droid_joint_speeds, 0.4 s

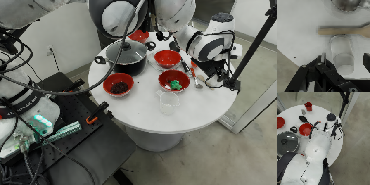R joints -32 72 9 -64 -15 154 8, 739 -352 53, 29 -13 -95, 43 90 0, 68. Camera 61 -467 594, 45 47 -75, 69 -72 -4

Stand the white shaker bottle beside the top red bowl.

[0.01, 0.00, -0.01, 0.00, 0.02, 0.00, -0.01, 0.23]
